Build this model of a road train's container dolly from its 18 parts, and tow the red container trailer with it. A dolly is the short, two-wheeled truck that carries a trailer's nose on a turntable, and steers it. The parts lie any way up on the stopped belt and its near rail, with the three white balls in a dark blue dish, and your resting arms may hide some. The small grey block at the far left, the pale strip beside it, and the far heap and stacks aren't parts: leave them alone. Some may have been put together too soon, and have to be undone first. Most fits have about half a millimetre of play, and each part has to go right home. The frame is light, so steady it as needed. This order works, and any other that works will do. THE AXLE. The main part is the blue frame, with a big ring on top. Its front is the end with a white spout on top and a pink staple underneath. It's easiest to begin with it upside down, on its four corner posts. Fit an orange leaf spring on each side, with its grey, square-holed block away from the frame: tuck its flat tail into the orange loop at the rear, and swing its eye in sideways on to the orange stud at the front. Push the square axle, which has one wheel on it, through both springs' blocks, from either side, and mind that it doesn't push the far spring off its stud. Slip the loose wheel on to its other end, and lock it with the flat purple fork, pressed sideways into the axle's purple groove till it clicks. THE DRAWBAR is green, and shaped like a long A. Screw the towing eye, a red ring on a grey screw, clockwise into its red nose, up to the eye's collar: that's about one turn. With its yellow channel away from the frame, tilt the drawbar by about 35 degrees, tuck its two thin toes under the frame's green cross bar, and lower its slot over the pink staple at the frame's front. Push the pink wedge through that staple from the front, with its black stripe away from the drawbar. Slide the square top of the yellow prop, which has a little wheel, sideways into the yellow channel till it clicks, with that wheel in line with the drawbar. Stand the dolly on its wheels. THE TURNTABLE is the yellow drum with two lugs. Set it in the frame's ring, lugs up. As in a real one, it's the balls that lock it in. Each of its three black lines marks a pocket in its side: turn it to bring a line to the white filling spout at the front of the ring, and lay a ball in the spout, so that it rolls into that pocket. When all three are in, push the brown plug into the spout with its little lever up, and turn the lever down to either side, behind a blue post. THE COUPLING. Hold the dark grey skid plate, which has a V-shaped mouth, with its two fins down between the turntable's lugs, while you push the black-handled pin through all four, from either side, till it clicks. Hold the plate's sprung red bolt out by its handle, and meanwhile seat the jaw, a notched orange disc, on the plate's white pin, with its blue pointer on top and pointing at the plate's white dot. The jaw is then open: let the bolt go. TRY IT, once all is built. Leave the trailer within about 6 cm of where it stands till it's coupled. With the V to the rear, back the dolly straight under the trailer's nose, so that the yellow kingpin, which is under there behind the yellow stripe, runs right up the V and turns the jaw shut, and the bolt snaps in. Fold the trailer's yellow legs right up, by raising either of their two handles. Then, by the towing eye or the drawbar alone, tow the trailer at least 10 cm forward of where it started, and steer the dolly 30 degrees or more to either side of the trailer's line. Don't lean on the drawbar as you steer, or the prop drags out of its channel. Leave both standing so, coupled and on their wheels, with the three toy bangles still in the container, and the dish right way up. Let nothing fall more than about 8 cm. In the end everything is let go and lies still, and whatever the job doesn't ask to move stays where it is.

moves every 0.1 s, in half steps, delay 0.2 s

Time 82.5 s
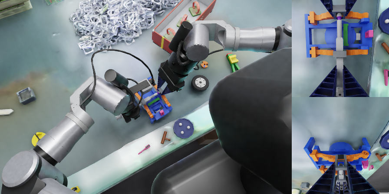C569 R515712336470594482554501416026e602631338 L492713321530593520554501416014e441633253

L508500506
L508500506
hold
hold
hold
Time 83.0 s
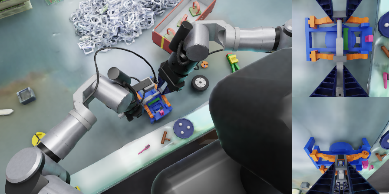C569 R515712336470594482554501416026e602631338 L494713322531593520555500416014e442633255

hold
L500500500500500500514
L500500500500500500512
L500500500500500500509
hold
hold
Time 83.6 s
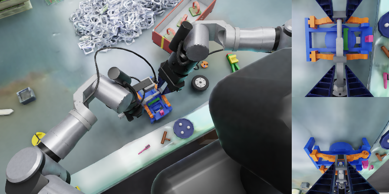C569 R515712336470594482554501416026e602631338 L494713322531593520555500416025e441632254

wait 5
L493478496
L485454490
L482440491
L485440490
L470450480504502493505
L454460472509502487505
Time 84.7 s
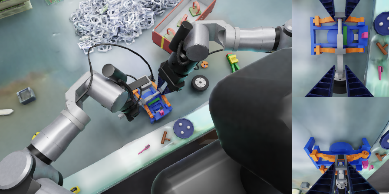C569 R515712336470594482554501416026e602631338 L490704320530593520555500416025e437628250

L461480476506498492500
L466494474505498491500
L463498470506502488500
L455504470505498491500
L474502485503498495500e496506464
